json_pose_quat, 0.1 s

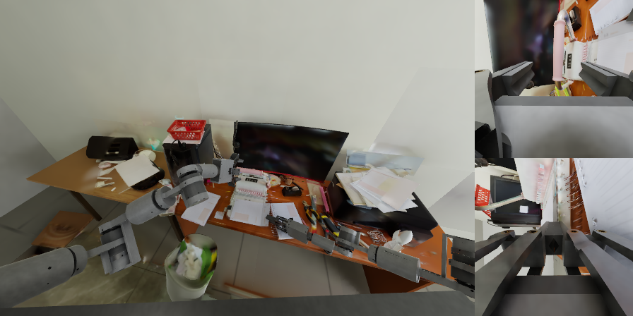R 583 -194 48, 62 73 -27, -8 -28 -96, 0. L 671 -33 328, 66 -48 -58, -60 14 -79, 72. Base. Camera 97 1 845, 79 -3 -61, -3 -100 1
{"right": {"position": [0.583, -0.194, 0.048], "rotation": [0.553, -0.764, 0.228, -0.242], "gripper": 0.000}, "left": {"position": [0.671, -0.033, 0.328], "rotation": [0.158, -0.498, 0.737, -0.429], "gripper": 0.072}, "base": [0.000, 0.000, 0.000]}

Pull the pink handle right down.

{"right": {"position": [0.596, -0.196, 0.048], "rotation": [0.553, -0.764, 0.228, -0.241]}, "left": {"gripper": 0.074}}
